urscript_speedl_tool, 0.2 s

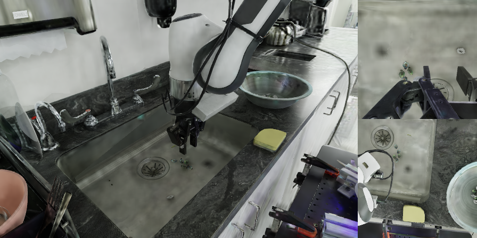R 14 411 526, -1 100 -2, -68 -2 -73, 40. Camera 572, -2 52 86, 100 3 0

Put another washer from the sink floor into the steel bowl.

speedl(in_tool([-0.004, 0.112, 0.100, 0.00, 0.00, 0.08]), a=5)
rq_move(134)
